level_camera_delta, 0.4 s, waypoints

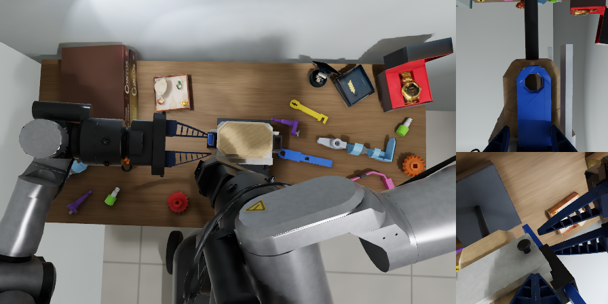R -25 543 15, -24 92 32, -87 -35 34, 0. L -67 619 53, 97 25 -3, 3 0 100, 30. Camera 858, -4 100 6, 100 4 0

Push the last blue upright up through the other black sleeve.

R501491499500500500500 L484498501500500500499
